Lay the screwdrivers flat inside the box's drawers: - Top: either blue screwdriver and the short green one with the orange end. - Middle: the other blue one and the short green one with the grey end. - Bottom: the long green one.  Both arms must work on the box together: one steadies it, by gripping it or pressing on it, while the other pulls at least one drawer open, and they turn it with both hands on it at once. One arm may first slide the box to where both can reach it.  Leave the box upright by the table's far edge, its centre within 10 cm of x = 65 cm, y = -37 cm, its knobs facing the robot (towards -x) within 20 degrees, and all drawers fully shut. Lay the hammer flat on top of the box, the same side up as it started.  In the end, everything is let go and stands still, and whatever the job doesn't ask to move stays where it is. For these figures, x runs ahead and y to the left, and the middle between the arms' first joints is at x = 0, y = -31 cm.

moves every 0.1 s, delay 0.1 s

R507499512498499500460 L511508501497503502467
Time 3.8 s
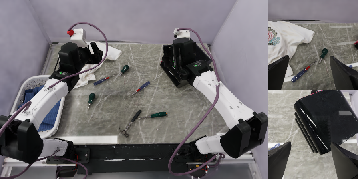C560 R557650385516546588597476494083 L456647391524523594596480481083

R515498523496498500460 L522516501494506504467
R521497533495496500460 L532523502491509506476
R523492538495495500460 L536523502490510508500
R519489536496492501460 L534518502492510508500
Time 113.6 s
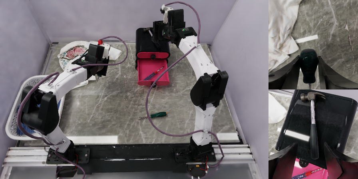C560 R536655422473556578596509527055 L463681390510572569596510476035

R507490468502510502500 L539480515503506502490
R507492469502510502500 L536481514503504502490
R509494470503511502500 L535483512502504503490
R509494471503511502500 L535486510502504503490
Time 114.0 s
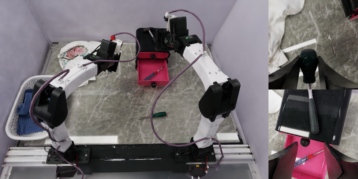C560 R539657406480561577598508519055 L480677395517569570594511467035

R509496471503511502500 L535486509502504503490
R509498472503511502500 L535486509502503503490
R510501472503512501500 L535487509502503503490
R511504473503512501500 L535487509502503503490
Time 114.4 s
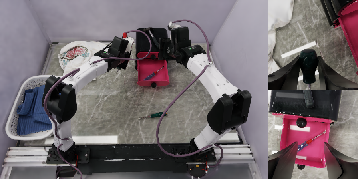C560 R543660393487564576599508510055 L493675399520568571591513461035

R512505475503512500500 L535489507502503504490
R512507475503512500500 L535490506501503504490
R513509477503513500500 L536491505501503503490
R513512477503513499500 L535493504501503503490
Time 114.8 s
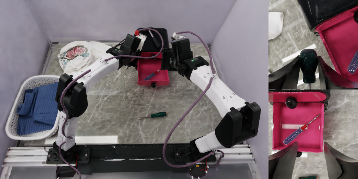C560 R548666381496566575600505501055 L507673401524566571589514457035

R514514479503513499500 L526495502501502503490
R514516480503513499500 L518496499501501503490
R514519483504513499500 L512496498501501503490
R514521485504513498500 L511494499501500503490
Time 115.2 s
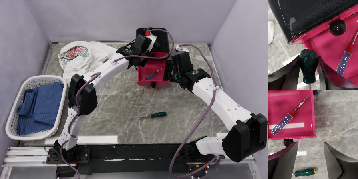C560 R552672371504568573600503493055 L516674401526566570587515453035

R512522490505513498500 L511493501502500502490
R510519495505512498500 L510494500502500502490
R508515499506511499500 L507496498
R504506505506508500500 L503494499
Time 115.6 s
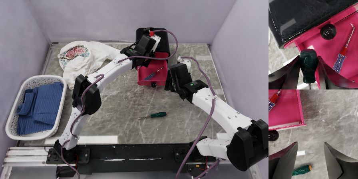C560 R557683363514569571599498483055 L521675401527566570586516452035

R502503508507507500500 L502492501502500502490
R501502510507506500500 L501492501
R501505508506506500500 L501492501
R501505508505506500500 L502492500
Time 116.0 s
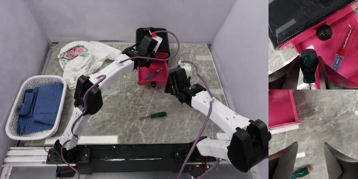C560 R558686363517568571598497479055 L522675401527566570586516451035

R500503508505505500500 L502493500
R499502509505505500500 L501493500
R500504508504505499500 L501493500
R500505508504505499500 L500493500
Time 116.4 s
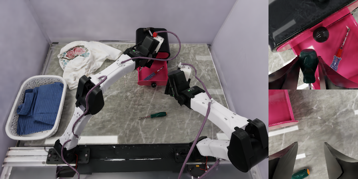C560 R558688362519567571597497477055 L524675401527566570586517451035

R500504508504504499500 L499493500
R499503508503503499500 L498492500
R499500509503503500500 L497492500
R498499509503503500500 L497492500
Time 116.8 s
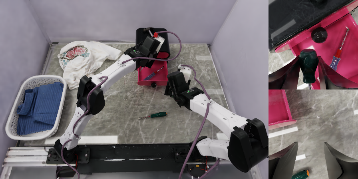C560 R559690362520567572597497476055 L524675401527566570585517451035

R498499509503503500500 L497493500
R498499509503503499500 L498496500
R498499508502502499500 L499498500
R499498506
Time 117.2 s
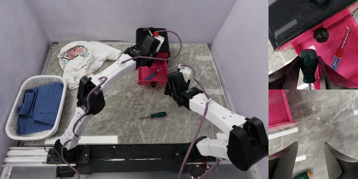C560 R559690363521566572597497474055 L524673401526565571586518452035

R499495505
R499494504 L500502500
R499495503 L500502500
R499495503
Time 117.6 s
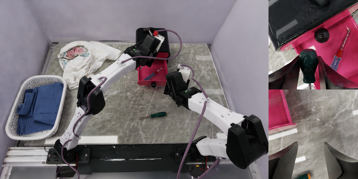C560 R559690364523565572596496473055 L523673401526565571586519452035

R499496502
R499498501
hold
hold
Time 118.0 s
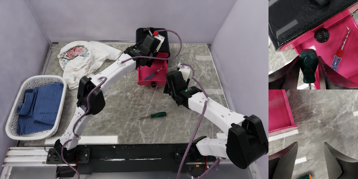C560 R558689364522564573596497473055 L523673401526565571586519452035

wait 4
L505510499500499501490
L509519499500497501490
L510527499499496502490
L509532500498496503490
L505531501497496502490
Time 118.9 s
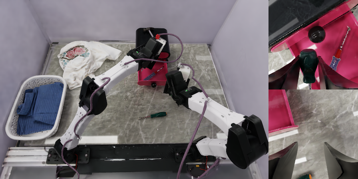C560 R558689364522564573596497473055 L525679400523567570585521452035

L501527503497496502490
L500515504499496499490
L500507504501496498490
L500502504502497497490
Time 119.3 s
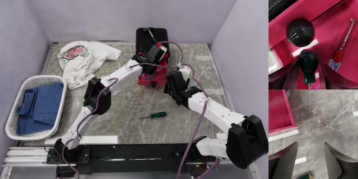C560 R558689364522564573596497473055 L527690399519572567584523451035

L500504504502497497490
L499503503501497498490
L500498503502497497490
L500496502502497497514
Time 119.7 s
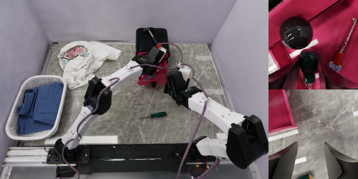C560 R558689364522564573596497473055 L527692400519572567584523451035

L500496502502497497511
L499496502501497498511
L498497500500498498500
L498497500
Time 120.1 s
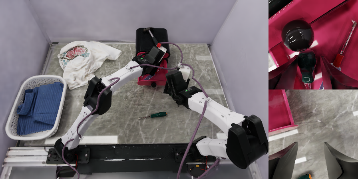C560 R558689364522565573596497473055 L527692400519570568585523452046

L498497499
L500484497500499499500
L501472496501500498500
L501459496502500497500
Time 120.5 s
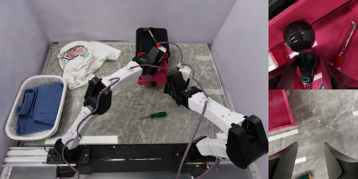C560 R558689364522565573596497473055 L527691401519570569586522454046

L500448499505500496500
L491446497503503495508
L483448494500505494508
R487498495499499501500 L473456488496509493506
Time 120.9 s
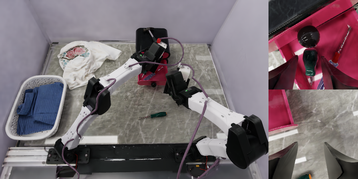C560 R558689364522565573596497473055 L527683400521569570587520454050

R473496489499497501500 L466464485493512493500
R461494486499496501500 L461476483492514493500
R460492486500496501500 L466483484492515491500
R464494490499497500500 L473491480493516490500
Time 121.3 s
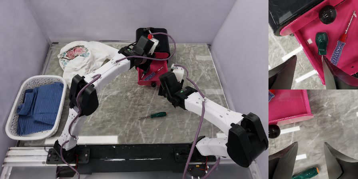C560 R548689361516566573598498480055 L515676395528573562585512448053

R466497494499496499500 L479493478495517489500
R469503508500492498500 L481495477496517488500
R472508518500489498500 L482495478498517488500
R482507533504490499500 L484495480499516487500
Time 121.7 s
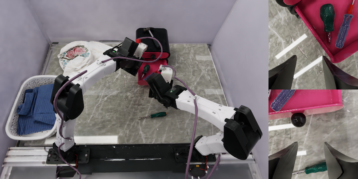C560 R536689359510569572599498489055 L504679386538578550580500440053

R485501543508490500500 L485498480500515487500
R491493552514493502500 L487503480500515487500
R493487556518495502500 L488506481501515487500
R493484557520496502500 L489508483501514487500
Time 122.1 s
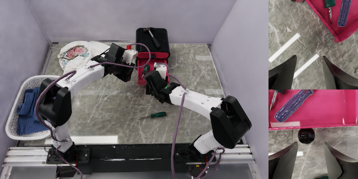C560 R533694370506566575600496496055 L494685377549577541573489433053

R493483558520496502500 L490510484502513488500
R494482559521497502500 L497501491504511490500
R495479561522498502500 L504492498505509492500
R496477561523498502500 L509484505506508493500
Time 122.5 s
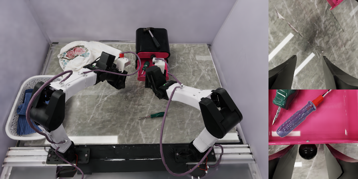C560 R533695382505557582600495497055 L489692372555576535569482430053

R496476561523498502500 L509484505506507494500
R497475561524499503500 L507485504505506495500
R497474560524499503500 L505486504505505495500
R497474553521499503500 L504488503504504496500
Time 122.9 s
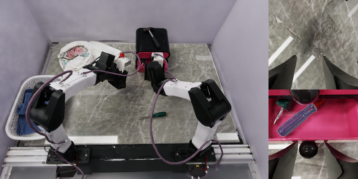C560 R532696397505545589600495497055 L491690372558573535566482428053

R498474546519498502500 L502491503503503497500
R499475536515498502500 L502495502
R499477528512499502500
R499479523510499502500
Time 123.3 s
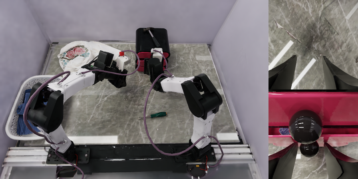C560 R532695409504535594600496497055 L491688373562570535563482425053

R500482521508499502500
R501484517507499502500
R502485515506500502500
R503484513507500502500
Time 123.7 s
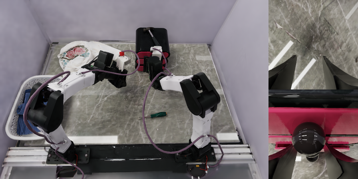C560 R531694411503534594600496498055 L491687373562570535563482425053

R504484513507500502500
R504485500506500502500 L499502500
R503485489506500502500 L499503500
R503486477506500502500 L499503499
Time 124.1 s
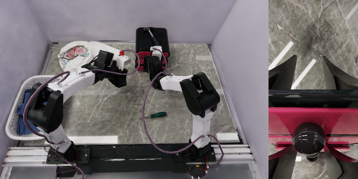C560 R531694411503533594600497498055 L492687373563569536563482424053

R503486466505500501500 L499503499
R502489466506500502500 L499503499
R497493469508499502500 L499503499
R498504478508499503500 L499503499
